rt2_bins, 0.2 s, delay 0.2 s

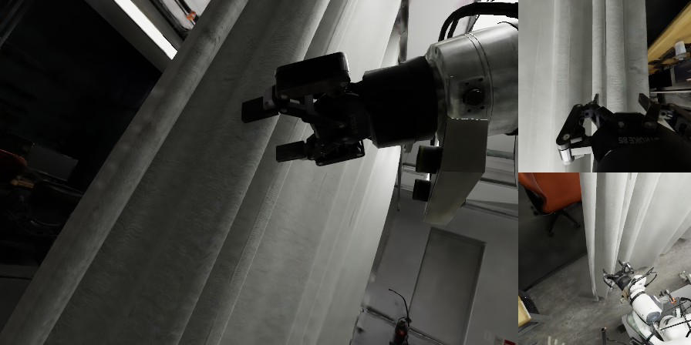R 443 252 559, 90 14 -42, -14 99 2, 88. Camera 247 456 462, 64 -74 20, -74 -54 39

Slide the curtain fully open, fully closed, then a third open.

0 128 128 128 128 128 128 11
